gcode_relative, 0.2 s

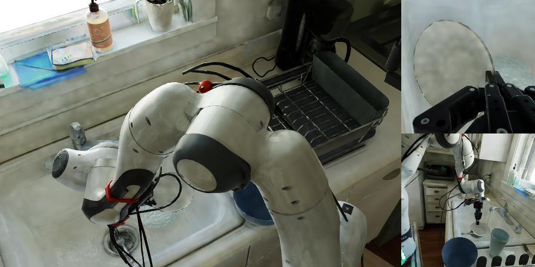R 496 4 16, -25 -51 -82, 27 78 -57, 3. Camera -56 425 1071, 44 -51 -74, -76 -65 0

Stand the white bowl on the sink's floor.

G91 G1 X14.0 Y2.5 Z-22.4 A0.0 B0.0 C0.0 S0.1
